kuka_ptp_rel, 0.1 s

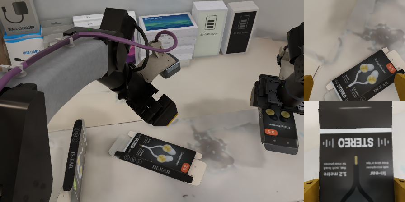R joints -17 81 53 -33 1 8, 324 -331 114, 46 -16 -87, -42 -91 -6, 71. L joints -29 107 88 -45 25 34, 361 -46 156, 15 -57 -80, -94 -34 7, 92. Camera -77 76 620, 68 -18 -71, -25 -97 0

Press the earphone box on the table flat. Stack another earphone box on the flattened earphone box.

R: PTP_REL {A1 2.43, A2 0.22, A3 -1.07, A4 6.14, A5 -4.63, A6 7.96}
R: GRIP(69.5)
L: PTP_REL {A1 1.18, A2 -1.73, A3 -2.08, A4 3.18, A5 2.32, A6 -8.10}
L: GRIP(93.0)
